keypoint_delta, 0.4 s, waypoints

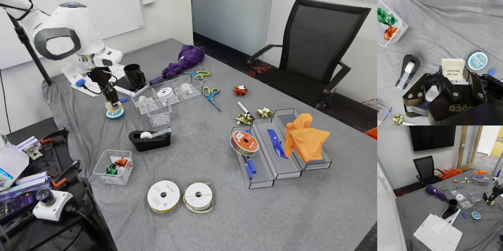R -325 488 678, 2 100 1, -60 1 80, 51. Camera 633, -5 67 74, 100 7 0

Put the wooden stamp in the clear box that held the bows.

R644512549479500538512499459
